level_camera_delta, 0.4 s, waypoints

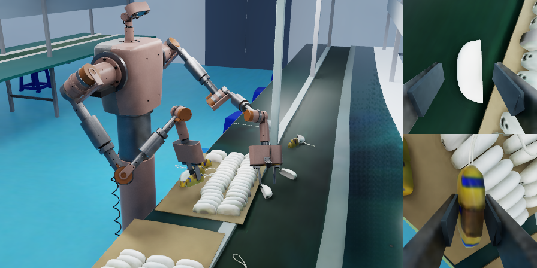R -24 790 1640, 26 97 -4, 67 -21 -71, 26. L 289 842 1698, 4 86 -50, -100 0 -8, 56. Camera 883, 0 34 94, 100 0 0

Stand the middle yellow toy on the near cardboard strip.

R436540521502504503474 L500500500500500500501
